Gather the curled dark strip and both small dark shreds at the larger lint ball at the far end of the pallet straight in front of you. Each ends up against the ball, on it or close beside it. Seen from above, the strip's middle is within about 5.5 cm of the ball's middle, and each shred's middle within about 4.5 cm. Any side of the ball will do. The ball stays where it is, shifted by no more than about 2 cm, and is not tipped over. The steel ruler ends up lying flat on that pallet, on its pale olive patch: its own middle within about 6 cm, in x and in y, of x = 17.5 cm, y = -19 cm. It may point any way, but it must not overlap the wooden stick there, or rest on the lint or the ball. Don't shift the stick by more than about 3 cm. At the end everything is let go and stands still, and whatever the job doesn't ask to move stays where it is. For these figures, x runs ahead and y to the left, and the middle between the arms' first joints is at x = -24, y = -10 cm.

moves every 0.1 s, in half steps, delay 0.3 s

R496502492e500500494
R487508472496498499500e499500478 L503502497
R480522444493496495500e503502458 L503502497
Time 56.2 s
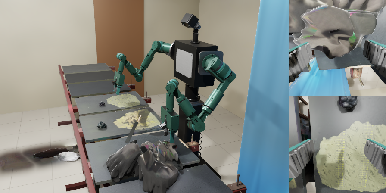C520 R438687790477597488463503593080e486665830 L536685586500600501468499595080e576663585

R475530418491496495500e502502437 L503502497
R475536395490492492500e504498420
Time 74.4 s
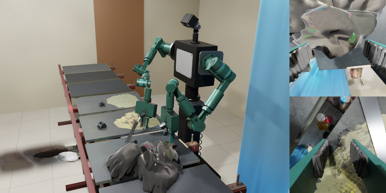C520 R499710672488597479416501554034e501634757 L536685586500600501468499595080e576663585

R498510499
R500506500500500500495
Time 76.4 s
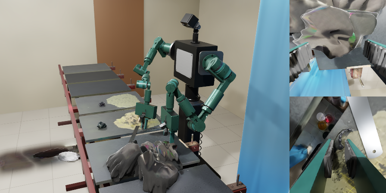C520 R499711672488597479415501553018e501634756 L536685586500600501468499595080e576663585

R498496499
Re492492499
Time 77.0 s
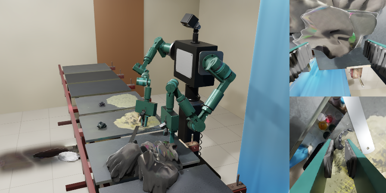C520 R499707672488597479415501553018e500632756 L536685586500600501468499595080e576663585

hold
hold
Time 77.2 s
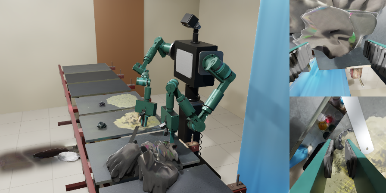C520 R499707672488597479415501553018e500632756 L536685586500600501468499595080e576663585

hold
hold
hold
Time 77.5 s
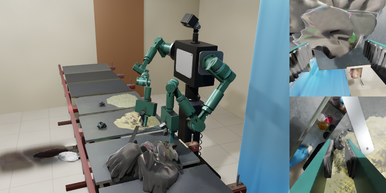C520 R499707672488597479415501553018e500632756 L536685586500600501468499595080e576663585

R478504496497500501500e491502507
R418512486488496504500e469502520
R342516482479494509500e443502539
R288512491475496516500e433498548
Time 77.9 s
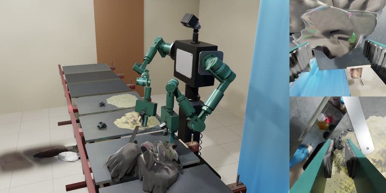C520 R498707672488597478415501553018e498632757 L536685586500600501468499595080e576663585

R269500506475500521500e432496551
R296490520481502523500e445494544
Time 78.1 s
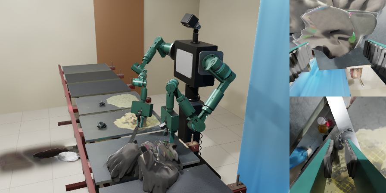C520 R481709669486594470413503550018e493633761 L536685586500600501468499595080e576663585

R366488521487502517500e465496530
R449494511496500505500e487498512
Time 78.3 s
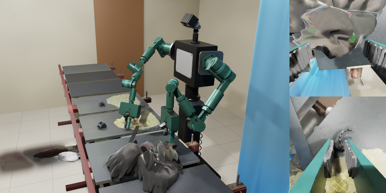C520 R456710669478590461413500549018e486632766 L536685586500600501468499595080e576663585

R491498501
hold
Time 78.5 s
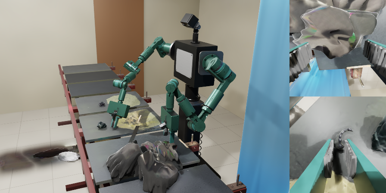C520 R440709672472586457414497550018e482632769 L536685586500600501468499595080e576663585

hold
hold
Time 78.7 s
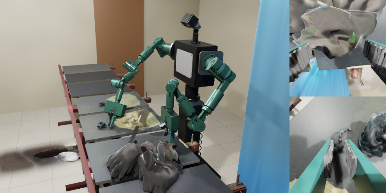C520 R439708672472586457413497550018e481632770 L536685586500600501468499595080e576663585

R492508504500500500507
R486518508
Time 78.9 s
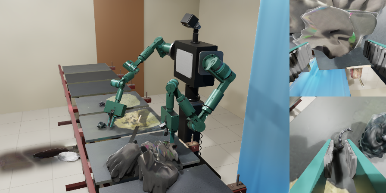C520 R439708672472586457413497550018e481632770 L536685586500600501468499595080e576663585

R485518507
R488514504
R495506502500500500514
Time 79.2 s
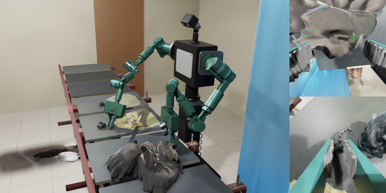C520 R437710673472586457413497550018e481632770 L536685586500600501468499595080e576663585

R500502500500500500506
hold
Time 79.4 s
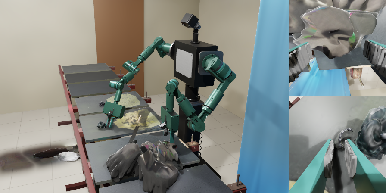C520 R435711673472586457413497550021e481631769 L536685586500600501468499595080e576663585

hold
hold
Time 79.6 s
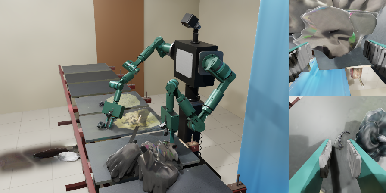C520 R435711673472586456413497550025e481631769 L536685586500600501468499595080e576663585

hold
hold
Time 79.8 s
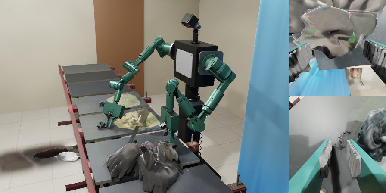C520 R436711673472586456413497550024e481631769 L536685586500600501468499595080e576663585

R507496505
R512494509
R514496509
R512496509
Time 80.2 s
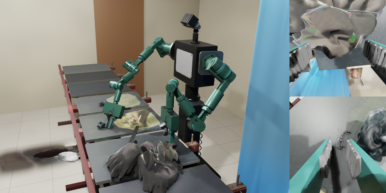C520 R436710673472585456413497550024e481632770 L536685586500600501468499595080e576663585

R511496506
R511496506
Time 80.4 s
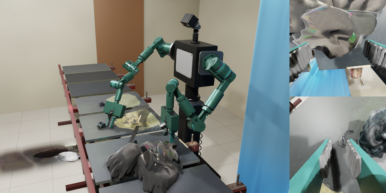C520 R438710674472585456413497550024e480634772 L536685586500600501468499595080e576663585

R508496507
R506498507
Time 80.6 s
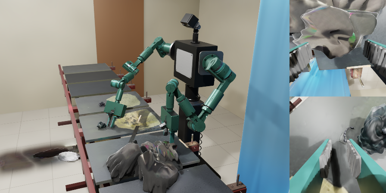C520 R439709674472585456413497550024e480635774 L536685586500600501468499595080e576663585

R507498505
R507498503
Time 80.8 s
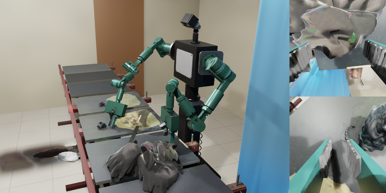C520 R440709675472585456413497550024e479635775 L536685586500600501468499595080e576663585

R507498505
R505498504
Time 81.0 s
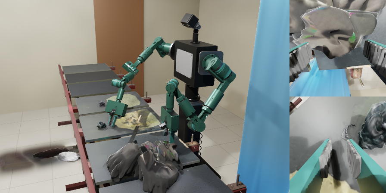C520 R441709675472585456413497550024e479636776 L536685586500600501468499595080e576663585

R503498503
R505498504
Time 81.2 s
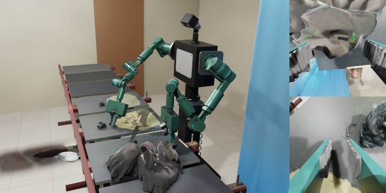C520 R442708676472585456413497550024e479636776 L536685586500600501468499595080e576663585

R504500501
R504500501
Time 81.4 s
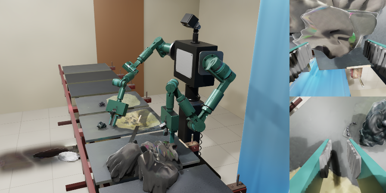C520 R442708676472585456413497550024e478637777 L536685586500600501468499595080e576663585

R502492501500500500516
R500484500500500500516
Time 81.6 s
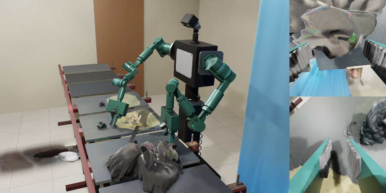C520 R442708677472585456413497550024e478637777 L536685586500600501468499595080e576663585

R500490500500500500508
hold
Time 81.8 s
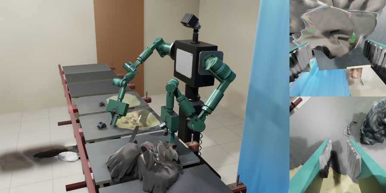C520 R443708677472586456413497550032e478637777 L536685586500600501468499595080e576663585

hold
hold
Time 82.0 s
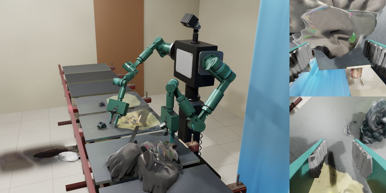C520 R443707677472586456413497550040e478637778 L536685586500600501468499595080e576663585

R559508492508488495500e511494483
R682518482530460483500e534478442
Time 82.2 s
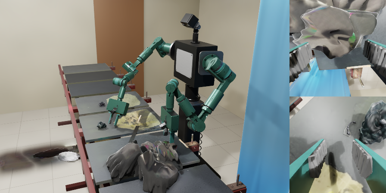C520 R443707677472586456413497550040e478637777 L536685586500600501468499595080e576663585

R762514491545438476500e556462414
R711498502534450483500e549466431
R587496502513480494500e521486472
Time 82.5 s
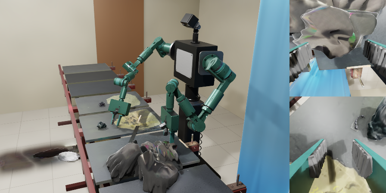C520 R460710676483592464407498537040e481634772 L536685586500600501468499595080e576663585

R512500502
hold
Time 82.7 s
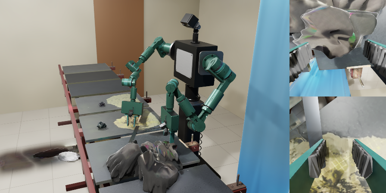C520 R486709676497596474401501517040e486631765 L536685586500600501468499595080e576663585

hold
hold
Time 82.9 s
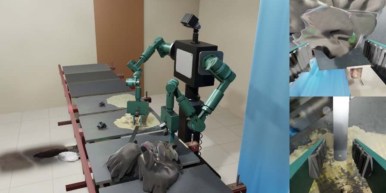C520 R487709676497597476401501515040e487631764 L536685586500600501468499595080e576663585

R498508499
R498516499
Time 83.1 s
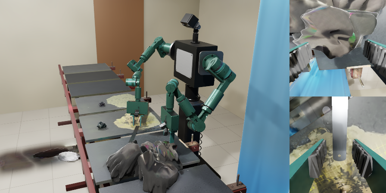C520 R487709676497597476401501515040e487631764 L536685586500600501468499595080e576663585

R498516499
R500510500
R501508498
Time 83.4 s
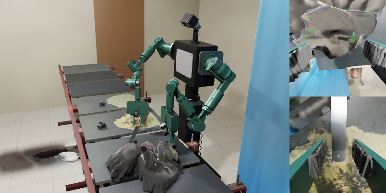C520 R486711676496597475401500515040e487631764 L536685586500600501468499595080e576663585

R500512500
R500506500500500500481
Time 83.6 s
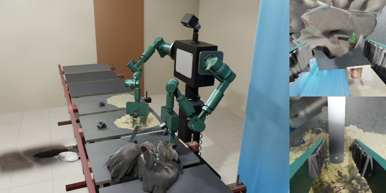C520 R486712676497597475401500515040e488631764 L536685586500600501468499595080e576663585

R500500500500500500481
R502502501500500500490
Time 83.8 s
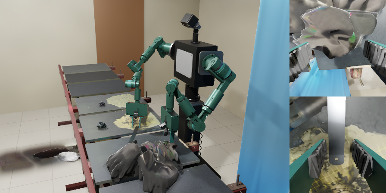C520 R486712676497597475401500516040e488631764 L536685586500600501468499595080e576663585

R500500500500500500495
R500500500500500500495
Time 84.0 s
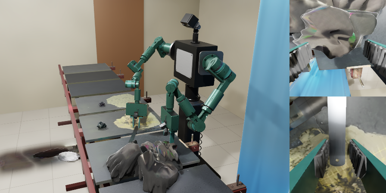C520 R486713676496597475401500516027e488631764 L536685586500600501468499595080e576663585

R502502501500500500495
R500488500500500500505
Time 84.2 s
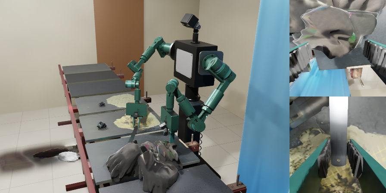C520 R486712676496597475401500515027e488631764 L536685586500600501468499595080e576663585

R500476500
R500472500
R498472499
R498482499
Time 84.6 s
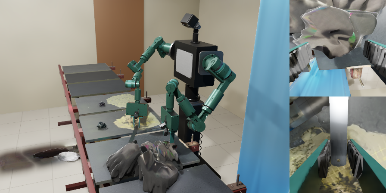C520 R487710676497597476401501515027e487631764 L536685586500600501468499595080e576663585

R500492500
R500498500
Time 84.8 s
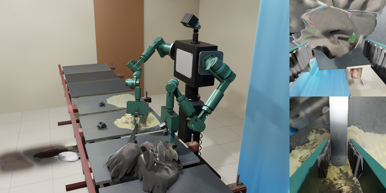C520 R487708676497597476401501515027e487630764 L536685586500600501468499595080e576663585

hold
hold
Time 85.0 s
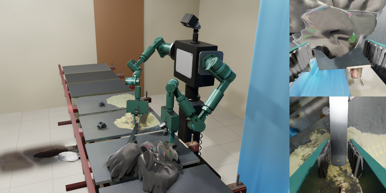C520 R487707676497597475401501515027e487630764 L536685586500600501468499595080e576663585

R490498503e492500505
R465496519497494503500e471500527
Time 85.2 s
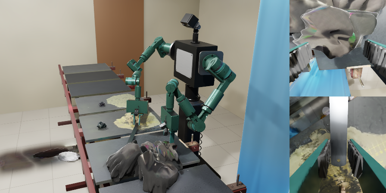C520 R487707676497597475401501515027e486630764 L536685586500600501468499595080e576663585

R436496540493488506500e442500557
R417498567495486509500e424498583
R413498596497482509500e415492607
